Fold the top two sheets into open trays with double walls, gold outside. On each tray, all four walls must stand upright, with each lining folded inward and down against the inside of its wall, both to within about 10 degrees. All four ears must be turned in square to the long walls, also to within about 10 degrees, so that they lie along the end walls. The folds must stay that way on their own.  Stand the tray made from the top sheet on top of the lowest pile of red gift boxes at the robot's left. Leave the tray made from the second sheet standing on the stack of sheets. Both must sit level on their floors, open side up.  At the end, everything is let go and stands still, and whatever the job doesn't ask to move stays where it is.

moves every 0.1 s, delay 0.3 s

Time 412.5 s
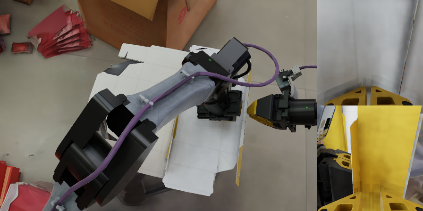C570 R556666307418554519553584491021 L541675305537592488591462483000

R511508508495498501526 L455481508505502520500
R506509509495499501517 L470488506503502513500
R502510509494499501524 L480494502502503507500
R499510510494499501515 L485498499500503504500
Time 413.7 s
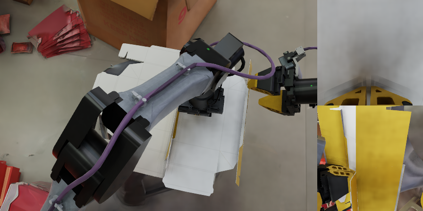C570 R558666318417553517553585490090 L527675309511599496598489481000

R491510503 L489506499499502503500
R492509502 L489506499499502503500
R493507502 L489506499499502503500
R493505503 L489506499499502503500
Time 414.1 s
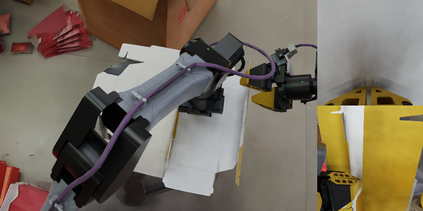C570 R554667320417553517552585489090 L527675309511599496598489481000

R492504503 L489506499499502503500
R493502503 L489506500499502503500
R495501503 L489506499499502503500
R498500502 L489506499499502503500
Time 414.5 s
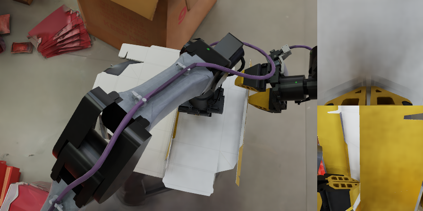C570 R551669321417553517552585488090 L527675309511599496598489481000

R500499502 L489506499499502503500
R501499502 L489506499499502503500
R501498502 L489506500499502503500
R501498502 L489506499499502503500
